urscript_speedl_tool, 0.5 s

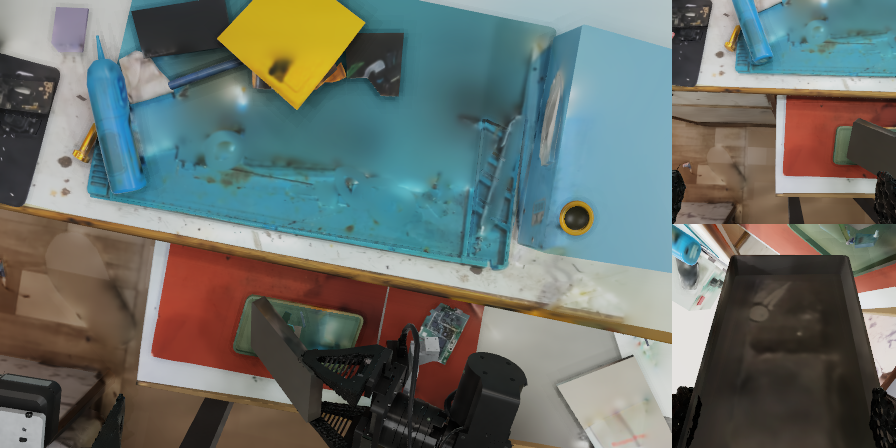R -41 745 -280, -91 30 28, -8 54 -83, 84. L -228 544 -220, 8 87 48, 98 1 -17, 94. Camera 852, -2 99 -14, 100 2 0

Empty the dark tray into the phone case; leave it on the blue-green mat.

speedl(in_tool([-0.052, -0.092, -0.062, -0.30, 0.64, -0.35]), a=5) # right
rq_move(64) # right
speedl(in_tool([0.000, 0.000, 0.000, 0.00, 0.00, 0.00]), a=5) # left
rq_move(0) # left
